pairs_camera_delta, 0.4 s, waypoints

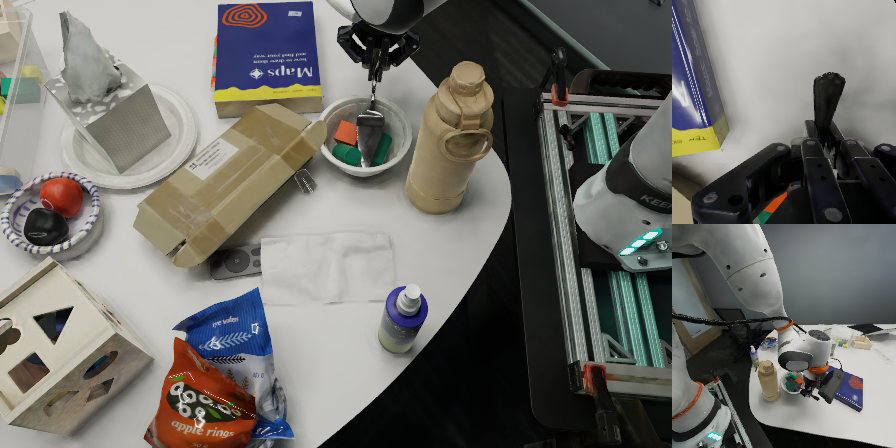R 66 -255 861, 0 45 89, 99 10 -5, 11. Camera 727, 0 -46 -89

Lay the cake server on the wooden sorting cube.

position x=-1 y=+1 z=-1 rotation rx=-0.3 ry=+0.3 rz=+0.1 grip=-11
